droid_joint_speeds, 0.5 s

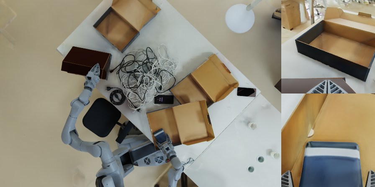R joints -30 -40 -73 -106 20 -37 58, 144 84 32, -16 57 -80, 97 25 -1, 108. L joints 144 15 -92 -125 -87 57 27, -168 832 235, 41 72 -56, 87 -49 0, 0. Base. Camera 112 486 2033, -1 1 -100, 95 -30 -2

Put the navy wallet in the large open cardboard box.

[0.14, -0.06, 0.12, -0.22, 0.13, -0.22, 0.09, 0.08, 0.04, -0.20, 0.19, -0.04, 0.33, -0.12, -0.35, 1.00, 0.000, 0.000, 0.000]
